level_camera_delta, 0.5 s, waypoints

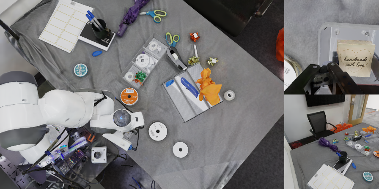R -75 1275 123, 0 100 -1, -84 0 54, 50. Camera 1351, 0 97 23, 100 0 0

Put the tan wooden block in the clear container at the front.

R500504499501499499459
